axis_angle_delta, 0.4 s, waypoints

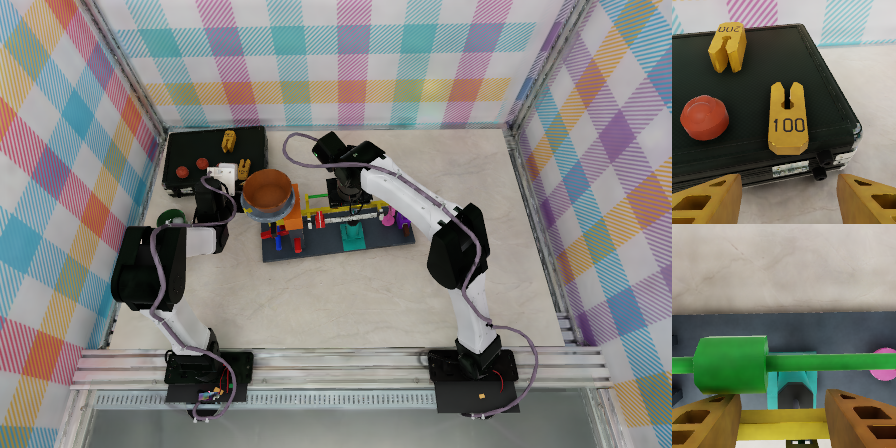R 377 -22 148, 33 3 -94, 14 -99 1, 43. L 461 279 99, 91 -8 -40, -9 -100 0, 48. Camera -163 1 960, 50 1 -87, -1 -100 -1

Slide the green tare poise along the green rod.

right position: -0.6 0.0 1.2; rotation: 0.76 -0.62 -0.18 1.6; gripper: 4.4
left position: 0.0 0.0 0.0; rotation: 0.41 -0.28 0.87 0.2; gripper: 4.8
